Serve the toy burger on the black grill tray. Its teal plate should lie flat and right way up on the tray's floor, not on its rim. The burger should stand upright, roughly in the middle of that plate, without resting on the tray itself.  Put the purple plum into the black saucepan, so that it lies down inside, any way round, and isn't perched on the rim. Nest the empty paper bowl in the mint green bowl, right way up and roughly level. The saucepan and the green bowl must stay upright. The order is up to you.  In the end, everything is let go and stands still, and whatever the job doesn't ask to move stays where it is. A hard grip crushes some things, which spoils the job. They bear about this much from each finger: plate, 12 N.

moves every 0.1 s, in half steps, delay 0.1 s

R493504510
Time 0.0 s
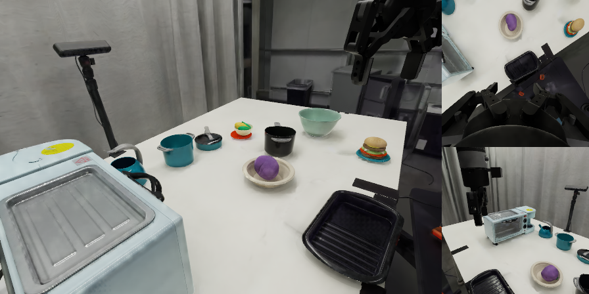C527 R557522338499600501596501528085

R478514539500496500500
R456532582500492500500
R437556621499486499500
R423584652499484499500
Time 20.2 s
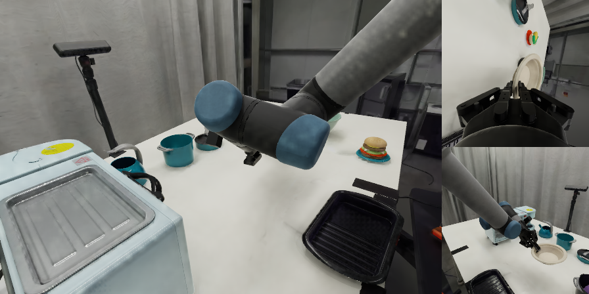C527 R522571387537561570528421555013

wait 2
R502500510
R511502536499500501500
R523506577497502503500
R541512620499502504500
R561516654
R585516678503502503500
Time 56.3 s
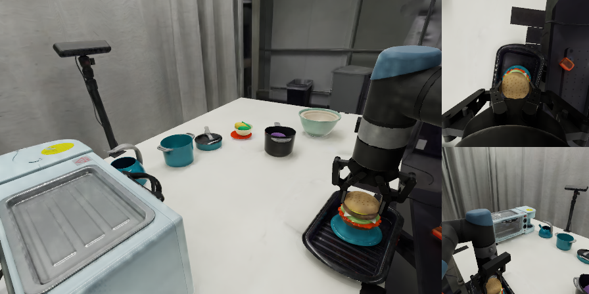C527 R569590346505600507584500446059

R501516499
hold
hold
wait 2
R500500500500500500526
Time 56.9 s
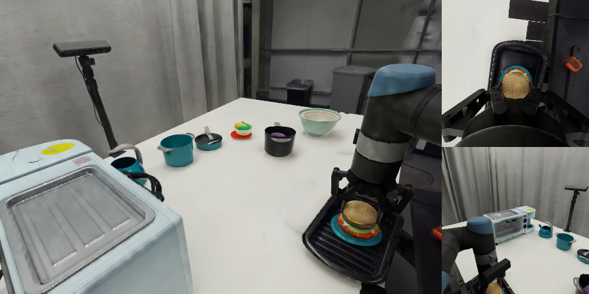C527 R569595346505600507584499446059

R500500500500500500526
R500500500500500500526
R500500500500500500519
R500500500500500500507
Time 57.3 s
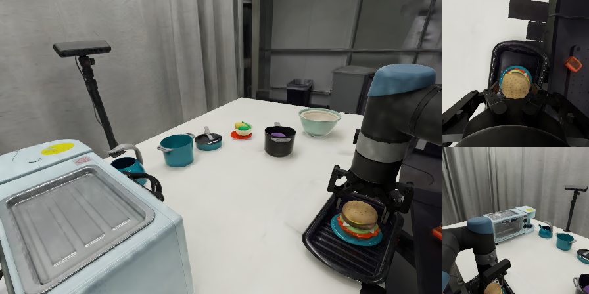C527 R569595346505600507584499446082

hold
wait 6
R500488500
R499476499
R499468499
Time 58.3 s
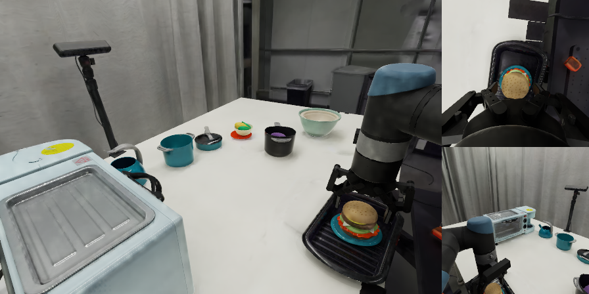C527 R569594346505600507584499446085

R499468499
R499466499
R496464499
R496464499
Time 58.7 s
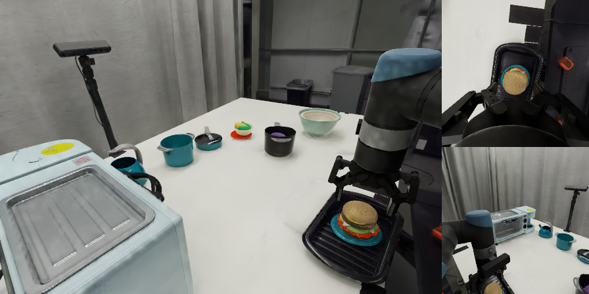C527 R569588345505600507584499446085

R497472500
R499472499
R499470499
R497468497
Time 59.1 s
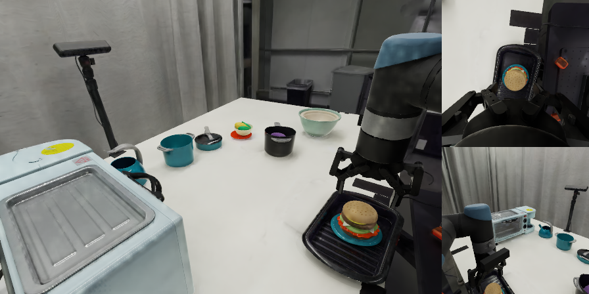C527 R569583345505600507584499446085

R497480500
R497490500
hold
hold
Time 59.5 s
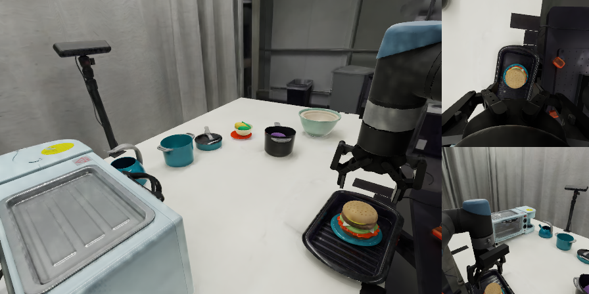C527 R569580345505600507584499446085

hold
hold
hold
hold
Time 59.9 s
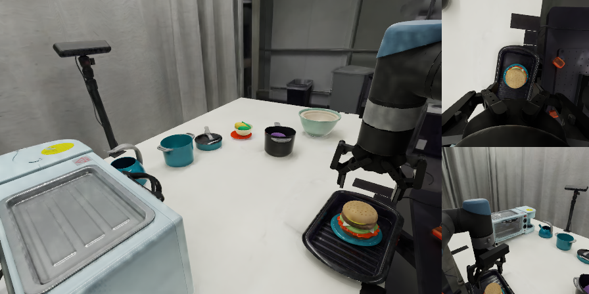C527 R569580345505600507584499446085

hold
hold
hold
hold
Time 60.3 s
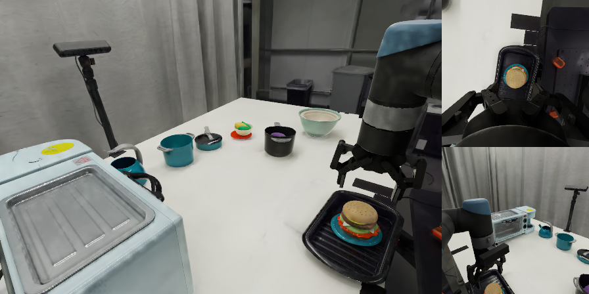C527 R568580345505600507584499446085

hold
hold
hold
hold
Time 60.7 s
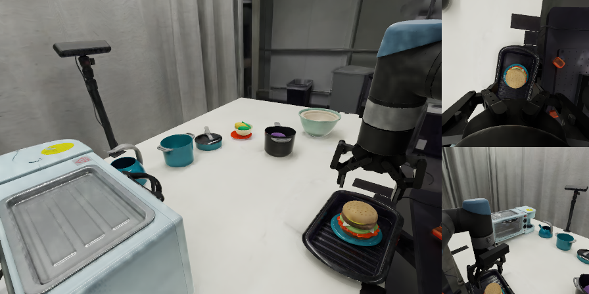C527 R568580345505600507584499446085

done
